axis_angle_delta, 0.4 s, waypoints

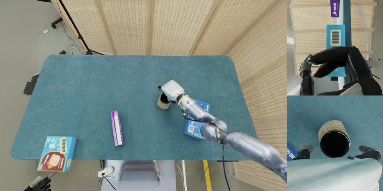R 514 -150 105, 1 0 -100, 76 65 0, 97, tips 2 77 130, -8 162 133, -17 81 89, -32 82 77, -48 76 69. L 103 452 27, 91 -41 0, 1 0 -100, 98, tips 15 71 135, 25 160 139, 39 79 103, 47 79 80, 67 76 77. Camera 268 -17 741, 36 0 -93, 2 -100 1

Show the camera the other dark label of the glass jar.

right position: -0.6 0.5 -0.9; rotation: 0.34 0.25 -0.90 1.7; gripper: 6.4; thumb: 0.1 0.8 -0.5; index: -0.1 -1.4 0.3
left position: 0.0 0.0 0.0; rotation: 0.93 0.32 0.17 0.1; gripper: 10.3; thumb: 0.0 0.0 0.0; index: 0.0 0.0 0.0
